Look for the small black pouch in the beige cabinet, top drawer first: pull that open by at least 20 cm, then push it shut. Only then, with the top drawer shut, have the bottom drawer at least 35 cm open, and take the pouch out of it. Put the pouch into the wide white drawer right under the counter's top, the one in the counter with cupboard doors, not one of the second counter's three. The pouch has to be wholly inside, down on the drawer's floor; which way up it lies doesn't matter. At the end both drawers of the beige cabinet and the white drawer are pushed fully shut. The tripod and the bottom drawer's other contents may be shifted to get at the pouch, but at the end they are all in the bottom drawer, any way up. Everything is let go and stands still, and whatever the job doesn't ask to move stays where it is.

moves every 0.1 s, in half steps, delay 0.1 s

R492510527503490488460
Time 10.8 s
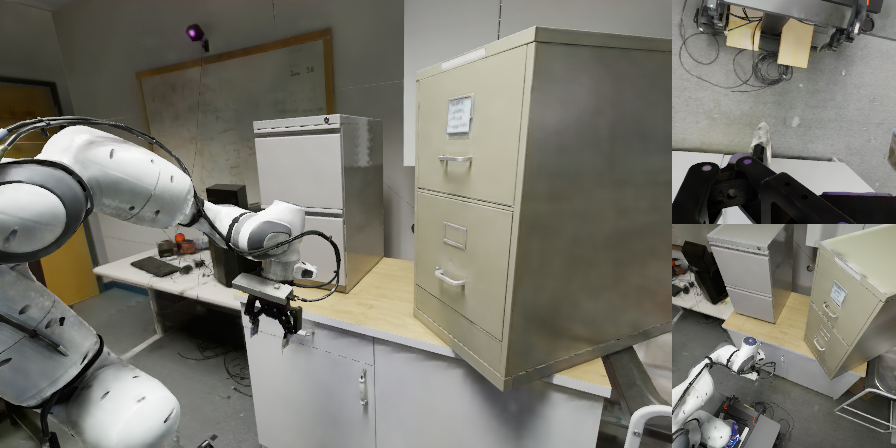C514 R452622429479597491409484538088e404512343

R483520554505478476460
R476530577509468465460
R471536585507464460464
R472538588508464458473
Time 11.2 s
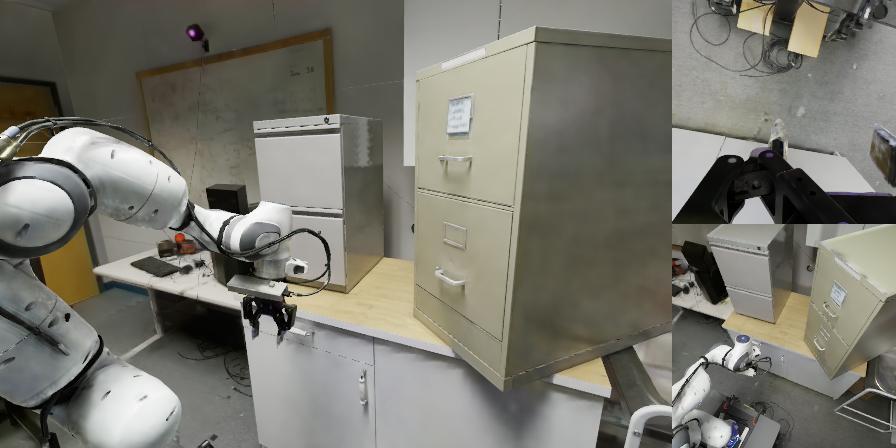C514 R448625438492599493404494526058e403512345

R476538587509466456483
R478538588511466457492
R478536588510466459500
R477536590512466459500
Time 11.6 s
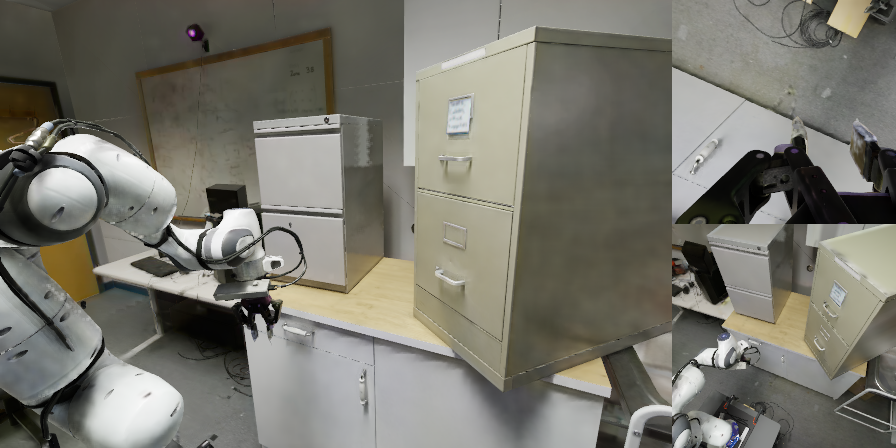C514 R444630451514599498401514508040e403511350

R476536594512464459500
R473536595512464459500
R473536595511466461500
R475536596511466461500
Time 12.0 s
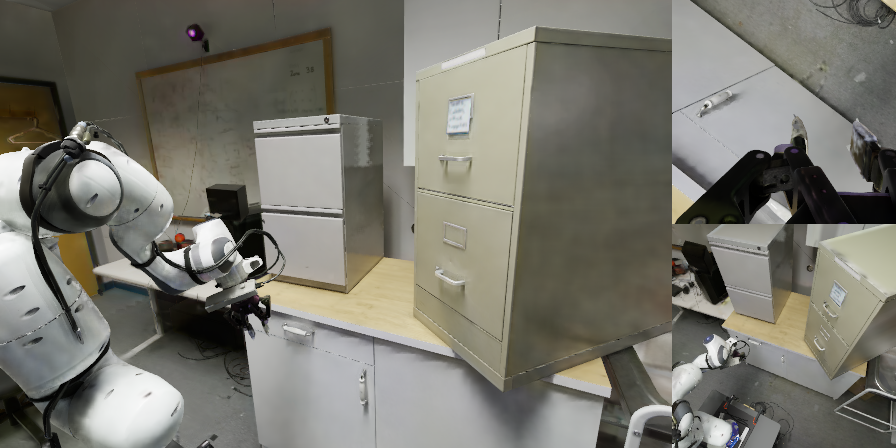C514 R440635463534594508407535490040e403511358

R477534601511466461500
R475532606512466464500
R473534612512466464500
R472536614511466466500
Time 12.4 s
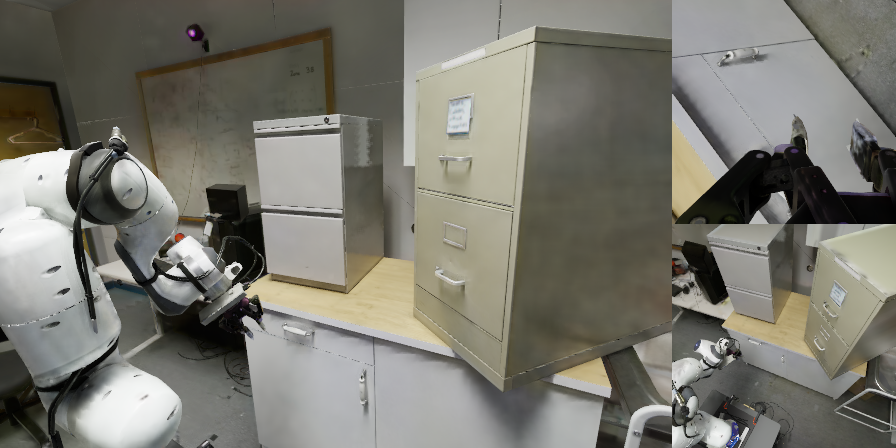C514 R437639473549585519418553478040e405512367

R474538615511466466500
R485526587508478475500
R490528586508478473500
R494528592510476469500
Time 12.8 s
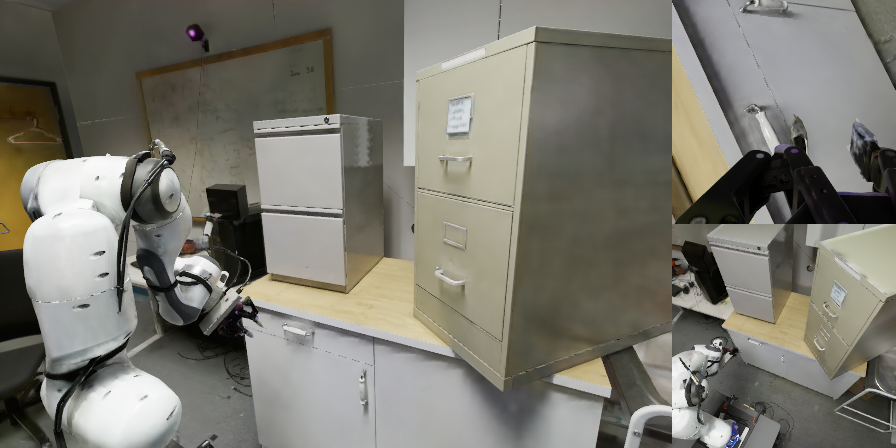C514 R433645486558575531432566467040e410514381

R493520577510482476500
R496530580510480474500
R504536588511476472500
R508530578510480474500
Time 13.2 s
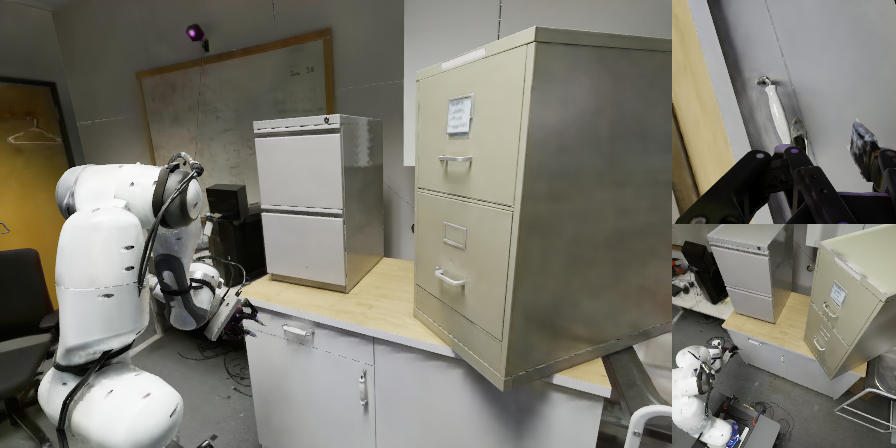C514 R433649497563564543448576462040e415519392

R516542579510480476500
R528546582510480476500
R533548584510478476500
R526536564507486481500
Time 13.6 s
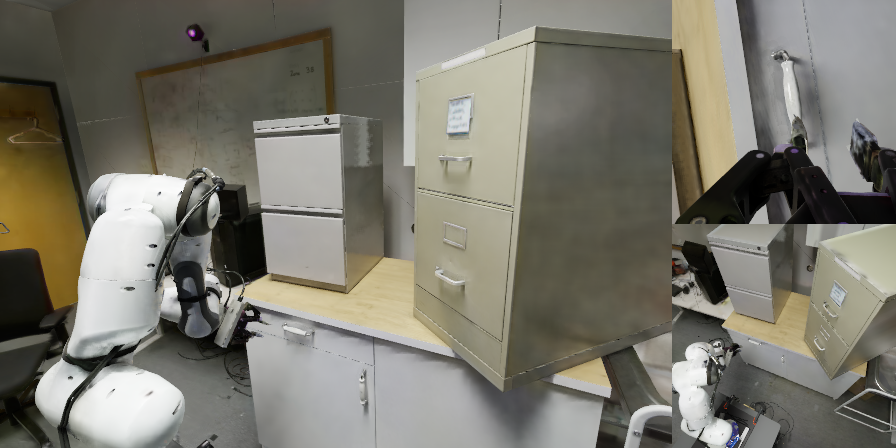C514 R435654505565556551460582460040e418524401

R526534555506488485500
R523524550507490488500
R524520548507490488500
R524518544507492488500
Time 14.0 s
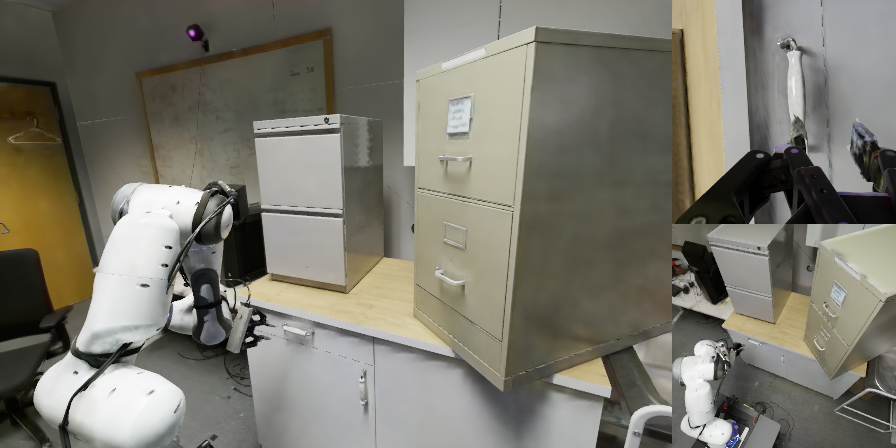C514 R440660511565551556470586458040e421530409

R520516538506494490500
R517512534507494492500
R514508531507494492500
R512506530507494492500
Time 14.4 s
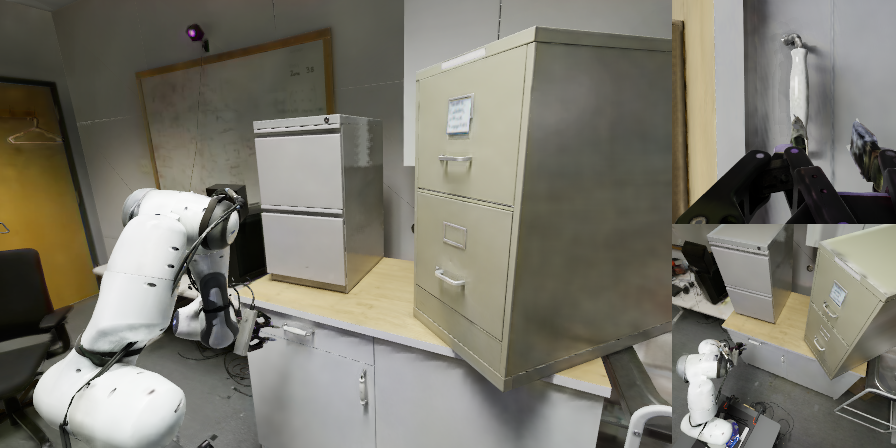C514 R443663514566548558474587458040e422533412

R512506529507496494500
R512506529507496494500
R509502525507496494500
R506500522506496496500
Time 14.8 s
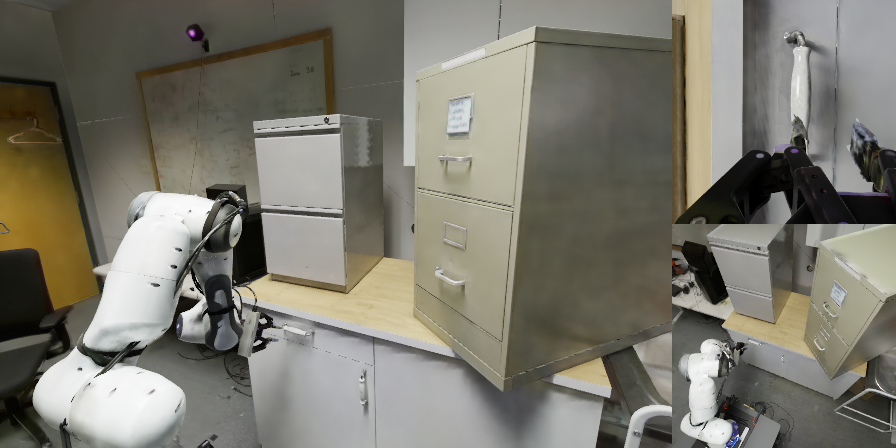C514 R444665516565546560476588458040e423535414

R503498519506498496500
R502494516505498498500
R500494515505498498500
R500492515
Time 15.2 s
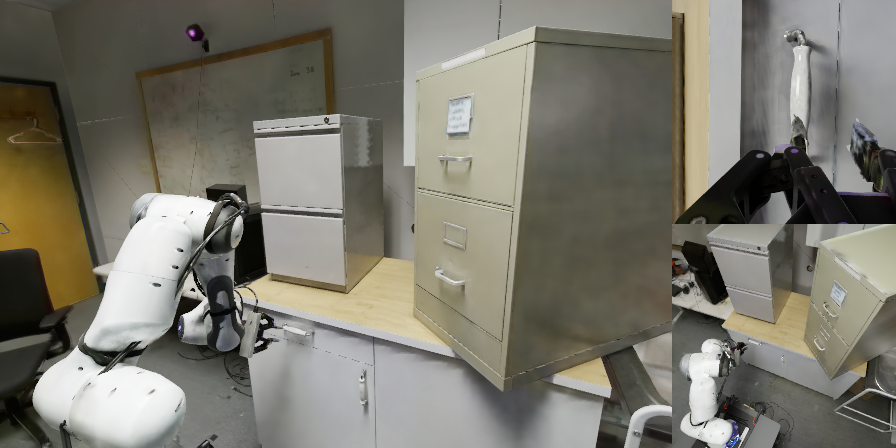C514 R444665517565546561477588459040e423536415

R502494512
R501498509
hold
hold
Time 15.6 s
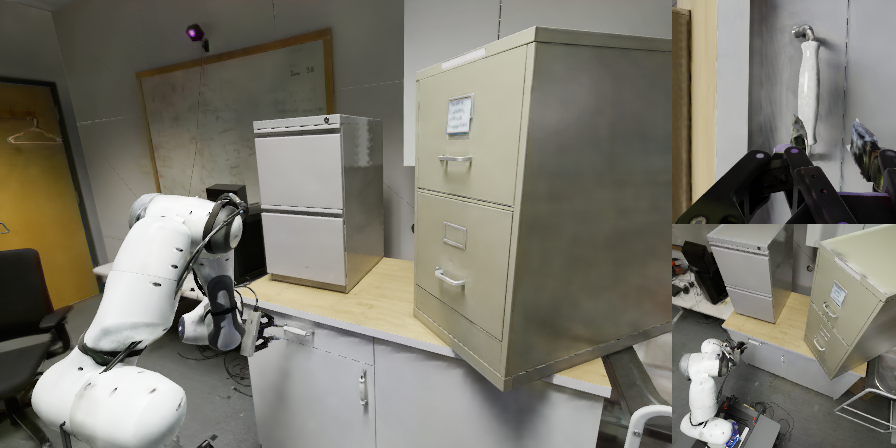C514 R445664518565544562478589460040e423536415

hold
hold
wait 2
R520504510
R536510518
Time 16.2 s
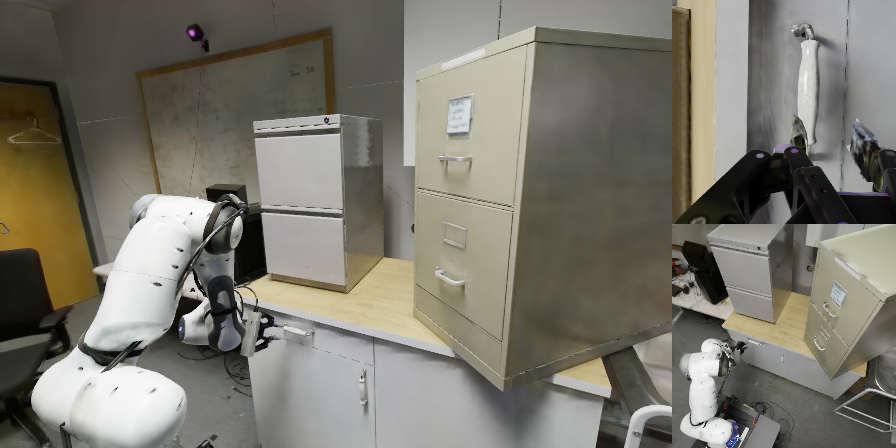C514 R445665519565544562478589460040e423536415

R544514524
R533516520
R528520517
R521518517
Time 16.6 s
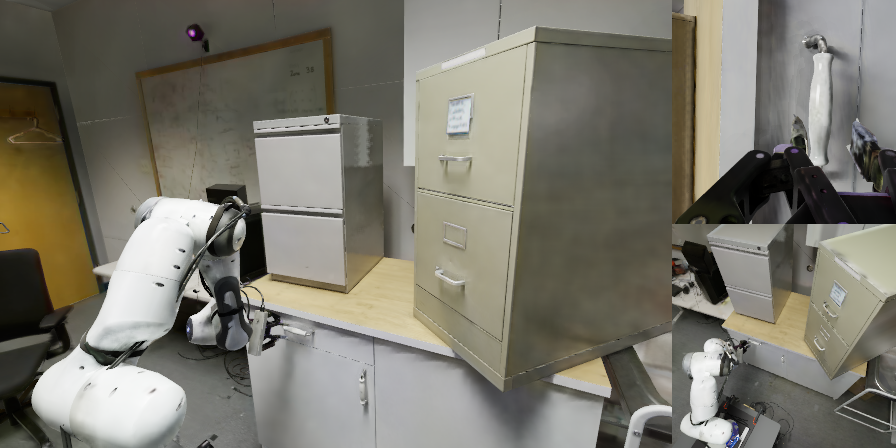C514 R451665521567541562480590461040e424538417

R519518516
R520516514496500505500
R518516514496498505500
R515516512496498505500
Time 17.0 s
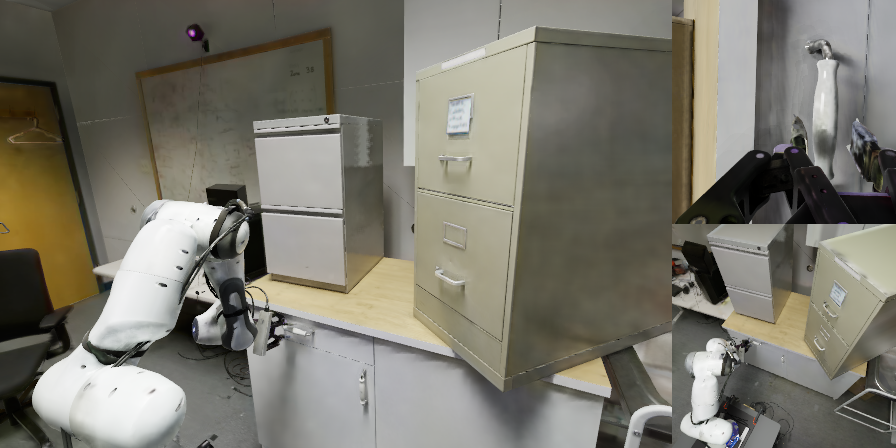C514 R454666523567541562480590462040e426540418

R515516512496498505500
R515516510496498505500
R510514508495498507500
R504512506495498507500
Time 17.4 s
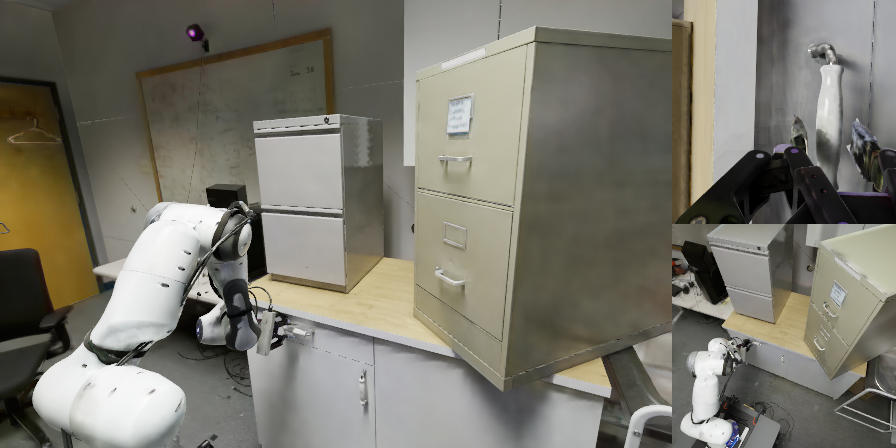C514 R456667525567541562480590462040e426541419

R501510503495498507500
R499508502496498505500
R497508501494498504500
R498508499494498504500
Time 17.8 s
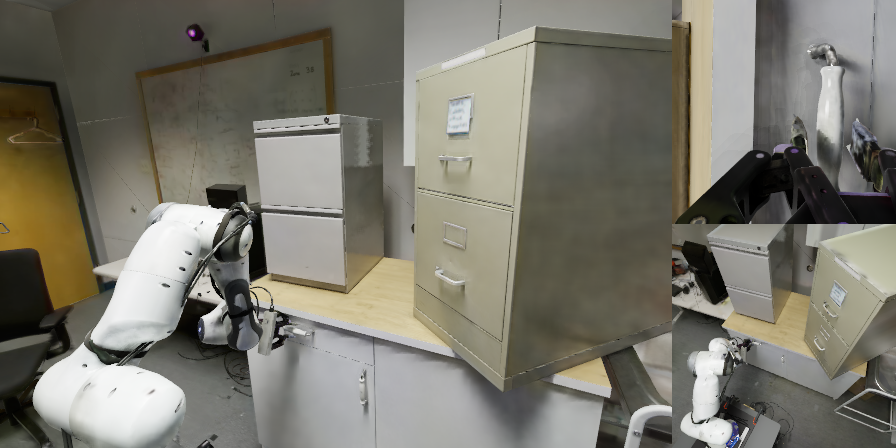C514 R457667525567541562479590462040e427541419

R500506500494498504500
R502504501
hold
hold
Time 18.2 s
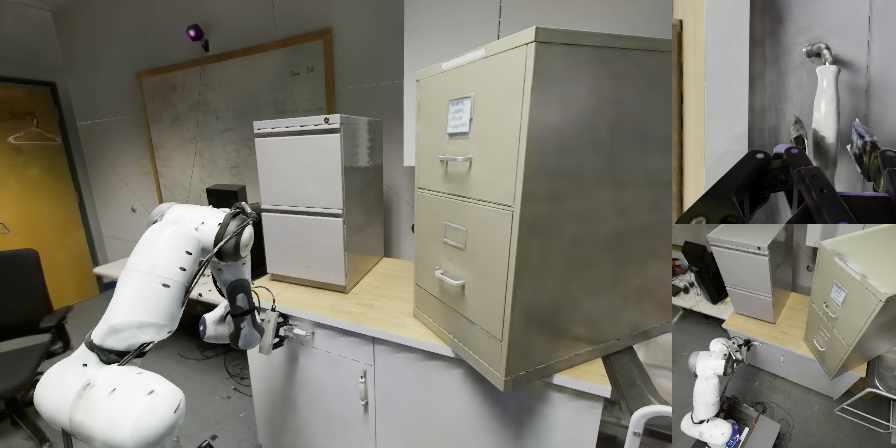C514 R457668525566544561478589460040e428542419

R496498499
R494498498
R496500499
hold
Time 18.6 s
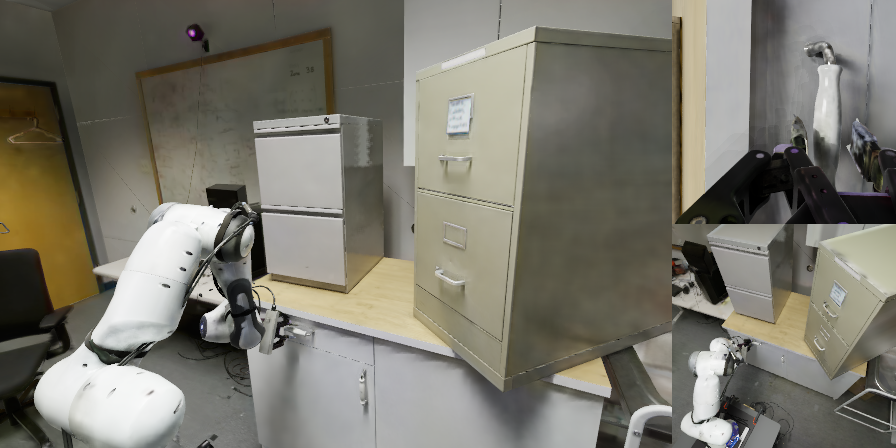C514 R457668526565544562478589460040e428542419

hold
R501500496
R501500496
R501500496
R501500496
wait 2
R501498498501500498461
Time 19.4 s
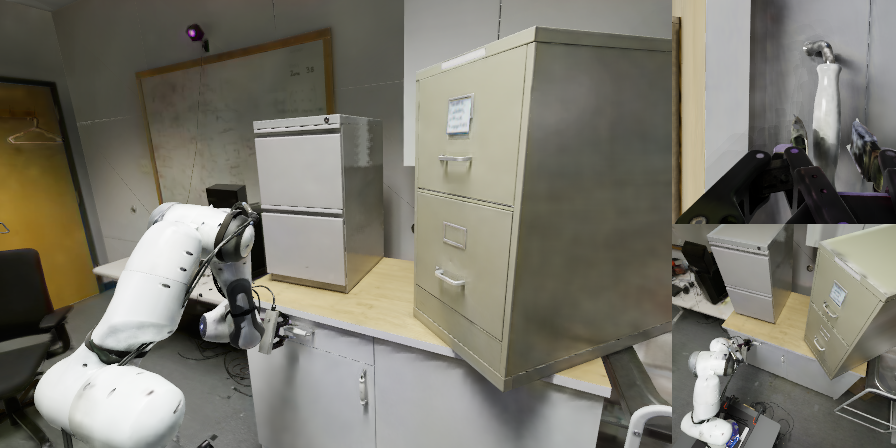C514 R457668525565544561478589460040e428541419

R501498498501500498461
R501498498501500498463
R501498498501500498473
R501498498501500498482
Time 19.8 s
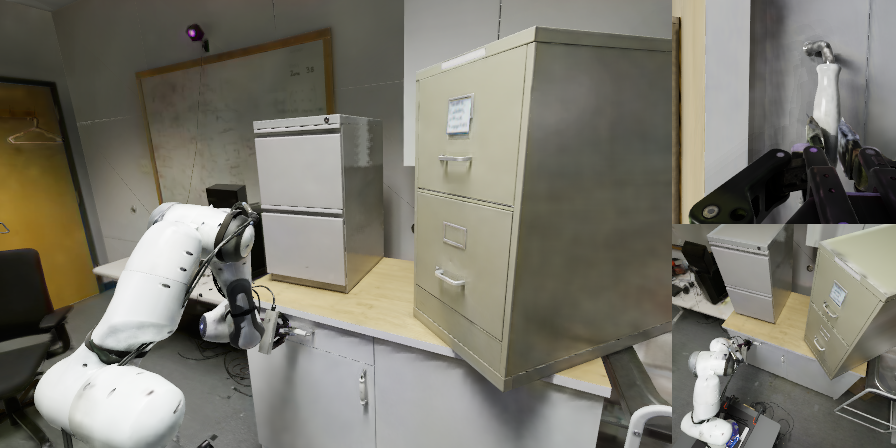C514 R457669525565544561478589460016e428542419

R501498498503500499488
R501498498503500499488
R501498498503500499488
hold
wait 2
